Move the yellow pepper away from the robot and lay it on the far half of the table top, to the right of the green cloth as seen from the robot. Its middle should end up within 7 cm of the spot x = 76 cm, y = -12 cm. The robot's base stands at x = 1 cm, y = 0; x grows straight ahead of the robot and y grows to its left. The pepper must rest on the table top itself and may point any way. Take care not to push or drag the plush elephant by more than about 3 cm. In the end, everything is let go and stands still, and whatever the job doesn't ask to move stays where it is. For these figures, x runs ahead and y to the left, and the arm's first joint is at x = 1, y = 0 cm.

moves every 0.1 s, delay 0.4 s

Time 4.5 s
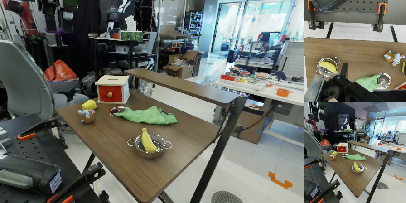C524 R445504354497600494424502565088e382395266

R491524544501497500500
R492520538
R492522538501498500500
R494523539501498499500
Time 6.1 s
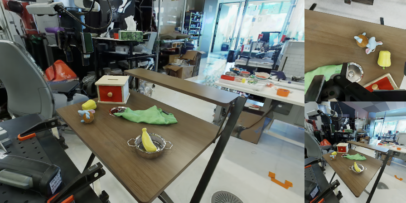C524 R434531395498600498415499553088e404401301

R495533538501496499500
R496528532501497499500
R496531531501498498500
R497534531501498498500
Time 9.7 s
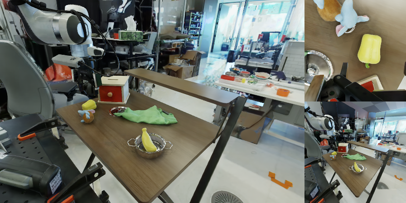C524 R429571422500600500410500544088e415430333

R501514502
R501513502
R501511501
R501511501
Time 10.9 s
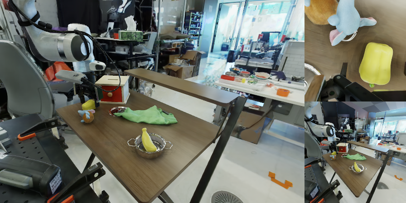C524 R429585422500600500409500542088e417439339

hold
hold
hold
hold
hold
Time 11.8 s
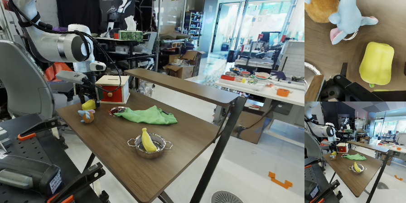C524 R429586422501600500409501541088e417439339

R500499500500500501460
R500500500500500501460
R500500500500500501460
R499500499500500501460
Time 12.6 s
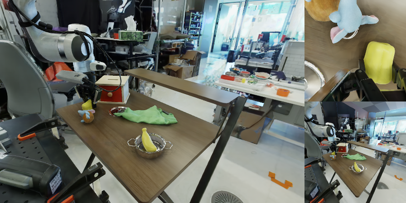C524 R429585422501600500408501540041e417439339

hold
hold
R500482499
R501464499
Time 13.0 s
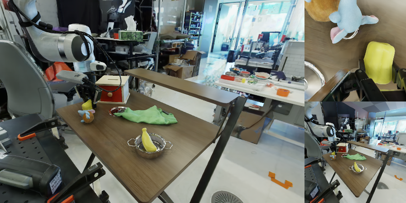C524 R429585422500600500409500540041e417439339

R509444495
R517427489
R514439485
R508457484
R500478484
R494492486
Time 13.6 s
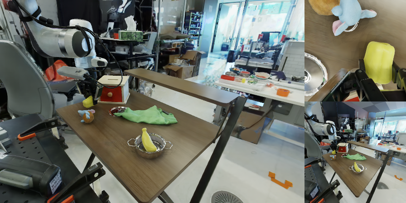C524 R431579424499600502409499541041e417436337

R493497489
R495496491
R497494494
R499493496
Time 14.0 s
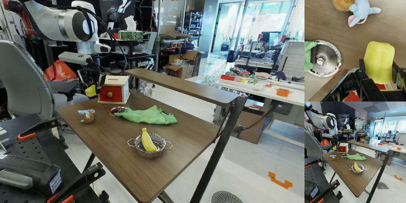C524 R435567423500600502409499541041e418428331

R500494498
R500496499
hold
hold
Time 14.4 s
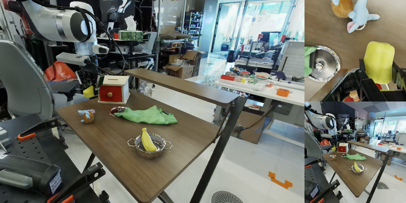C524 R434568421499600501408499540041e417428331

R500502501
R500502501
R500502502
R500502502
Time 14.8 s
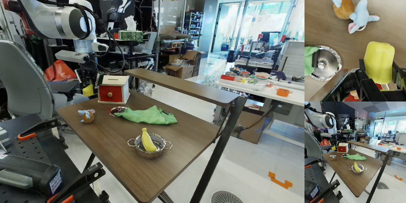C524 R434565420500600500408500540041e417426330

R500502502
R500502502
R501502501
R501502501
R501502501
R515501496500502499490
R529500491500504499490
R533499490500504499490
R540497487500505500490
R543496486500504500490
R547495485501504500490
R539494488
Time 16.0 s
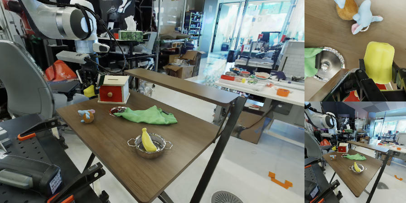C524 R437566419500600499409500543040e417426329

R539493488501502500490
R540492487501501500490
R544492486500502500490
R537493488
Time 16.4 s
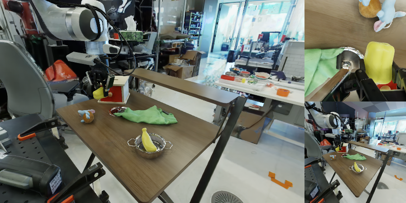C524 R447566415500600499412501548040e421426328

R539493487500501500490
R540495486500502500490
R544496485500502500490
R538497487
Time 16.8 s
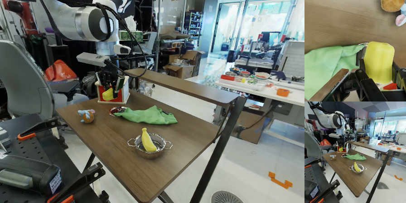C524 R460565410500600500415501552040e425426325

R539498487500501501490
R541500488500502501490
R545502487500502501490
R539503490
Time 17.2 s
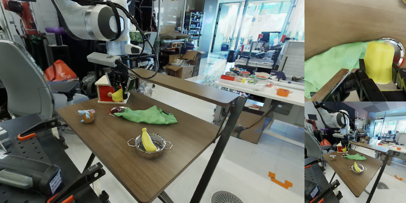C524 R470565406501600500417501556040e428426323

R540505489500501500490
R541505489500502500490
R546505488500503500490
R539505490
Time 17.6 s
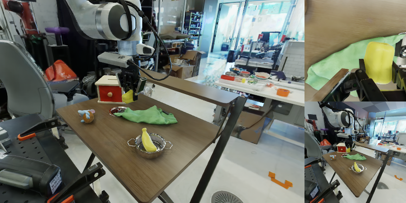C524 R481564401501600500419501559040e432427321

R541505490500501501490
R543505489500501501490
R547505488500502501490
R541505490
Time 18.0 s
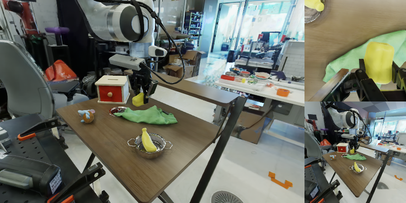C524 R494565396501600500422501563040e436430319

R542505490500502500490
R543506489500502500490
R547506488500502500490
R540505490
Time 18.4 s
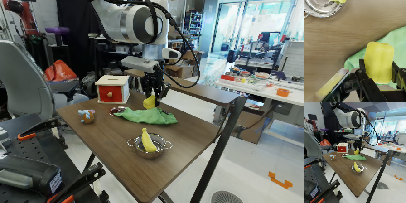C524 R505565392501600499425501566040e440433318

R543507489500501501490
R544509489500502501490
R549510488500503500490
R541510490
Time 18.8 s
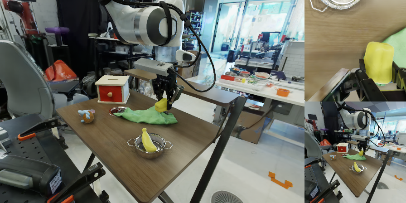C524 R514566388501600499427501569040e444437317

R540517491501501500490
R538524491501501501490
R533524493
R529528494
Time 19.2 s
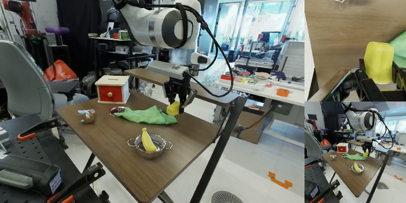C524 R527567383501600499431501572040e448443316

R524528496
R520526498
R517523498
R514516499
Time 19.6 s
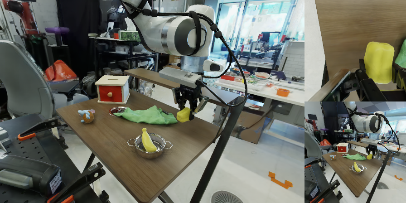C524 R536572380500600499433501574040e453451315

R512513498
R511511498
R510510497
R509511497
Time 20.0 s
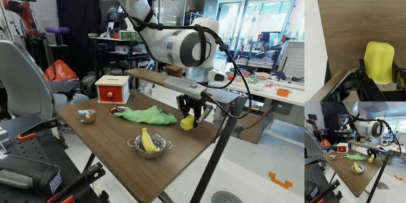C524 R540580379500600500433500574040e455458315

R509512496
R509512496
R508510496
R508507496
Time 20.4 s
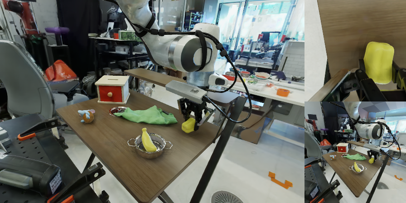C524 R541582380500600500433500574041e456462316

R507504496
R507502496
R506502496
R506502496
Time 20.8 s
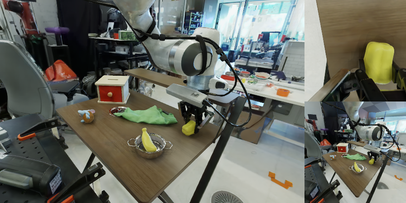C524 R541585380500600500433500574041e456465316

R505502496
R503502497
R501502499
R500502499
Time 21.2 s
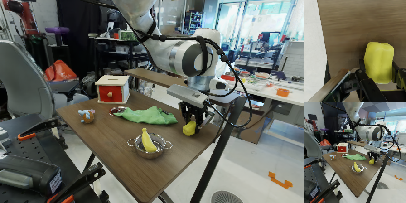C524 R542585380500600500433500574040e456466316

R499502500
R499502500
R499502500
R499502500
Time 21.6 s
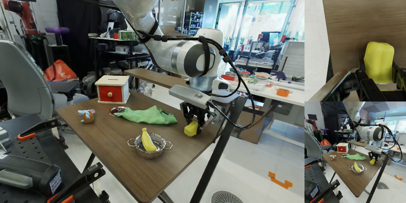C524 R543585379500600500432500573040e456466316

R499502500
R499502500
R499502500
R499502500
R499502500499501499540
R499502500499501499540
R499502500499501499540
R500499501500501499540
R503494502501501499530
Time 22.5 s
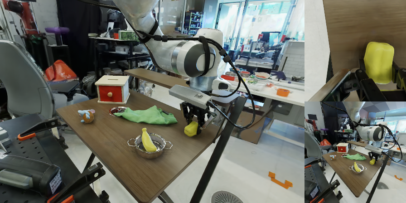C524 R543585379500600500432500573040e456467316

R505491502501501499520
R504491501501501499511
R502493500
R500495499
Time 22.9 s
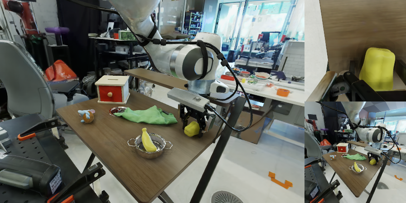C524 R542588378499600499432500573073e456468316

R499498499
R498499498
R497500498
R497500498
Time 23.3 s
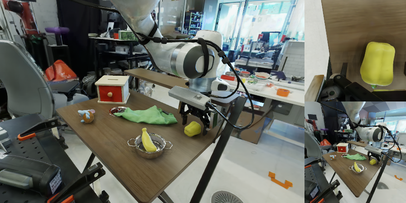C524 R544586379501600500432501574088e456467316

R497500498
R498477499
R499455500
R499432500
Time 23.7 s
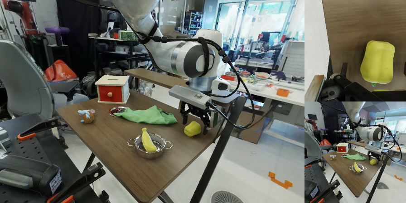C524 R544586379501600500432501574088e456467316

R496418499
R492438497
R490463496499500503500
R489488496499500503500
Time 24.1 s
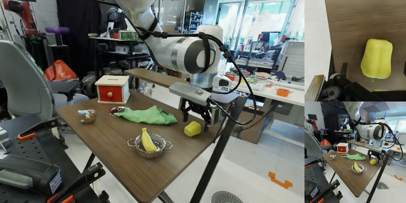C524 R545581379502600500432501574088e456463315

R491503497499500503500
R493507499
R496505501
R498502502
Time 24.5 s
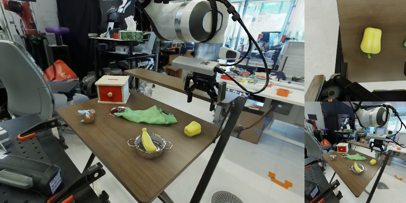C524 R545561379503600500432502574088e453450314

R500500503
R501500503
R501500503
R502500503
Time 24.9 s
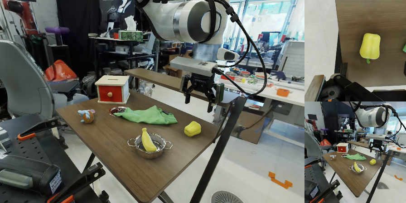C524 R543562378501600499432502573088e453449313

R503500502
R503500502
R503501501
R502502501
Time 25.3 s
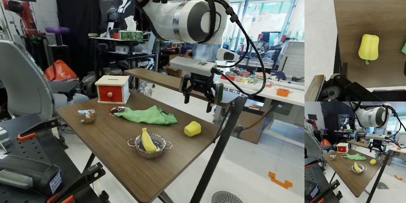C524 R542562378500600499432501574088e453449313

R501502501
hold
hold
hold
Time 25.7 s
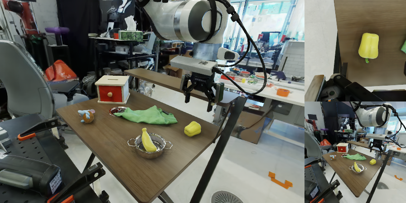C524 R543562378500600499432501574088e453450313

hold
hold
hold
hold
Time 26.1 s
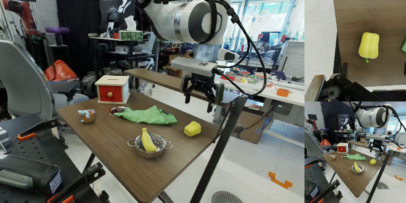C524 R543563379500600500432501574088e454450314

hold
hold
hold
hold
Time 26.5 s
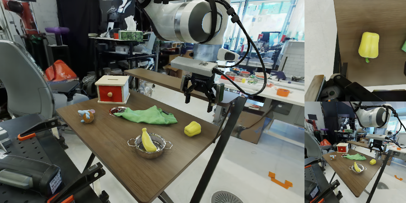C524 R543563379500600500432501574088e454451314

hold
hold
hold
hold
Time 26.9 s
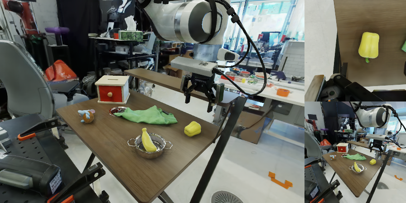C524 R543563379500600500432501574088e454451314

done
